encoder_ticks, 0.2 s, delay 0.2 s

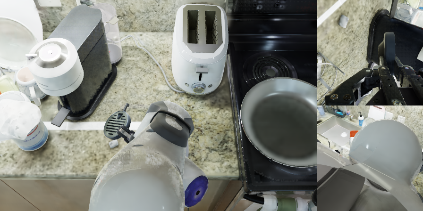R joints -26 8 21 -143 116 145 -81, 553 31 187, 66 48 -57, 23 60 77, 16. Camera 138 -52 1047, 50 -2 -87, -3 -100 0
1753,2138,2285,424,3373,3698,1121,16

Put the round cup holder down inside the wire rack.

1757,2149,2267,489,3231,3851,1170,0
